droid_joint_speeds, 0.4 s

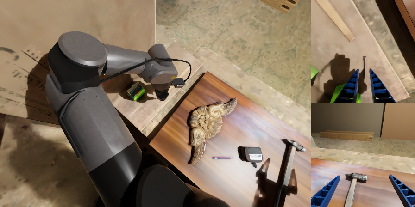R joints 6 -10 -31 -119 114 -53 42, 432 -322 168, 92 24 -30, 25 -97 0, 101. L joints -57 91 -79 -103 -90 -55 -82, 294 406 54, 0 0 -100, -58 -82 0, 22. Camera 86 258 726, 23 18 -96, 64 -77 0

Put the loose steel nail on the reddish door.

[0.00, 0.00, 0.00, 0.00, 0.00, 0.00, 0.00, 0.00, 0.01, -0.03, -0.01, 0.03, -0.01, 0.02, 0.00, 0.78]
